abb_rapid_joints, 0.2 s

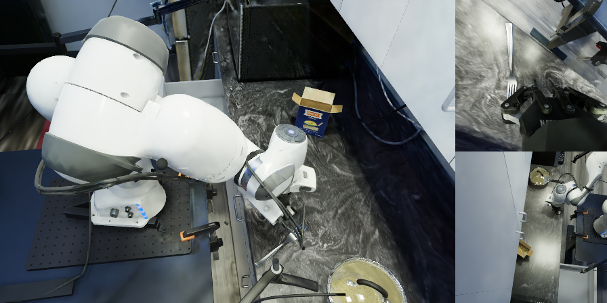R joints -89 37 63 -149 -71 145 3, 385 -92 24, -1 -1 -100, -52 85 0, 34. Camera 189 -567 869, 8 66 -75, 99 -13 0
MoveAbsJ [-89.2,36.9,62.7,-148.5,-71.2,145.0,3.0], vmax, fine, tool0;
g_MoveTo 34.1;

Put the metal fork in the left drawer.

MoveAbsJ [-101.4,34.1,70.1,-150.3,-66.7,146.0,-6.3], vmax, fine, tool0;
g_MoveTo 34.9;
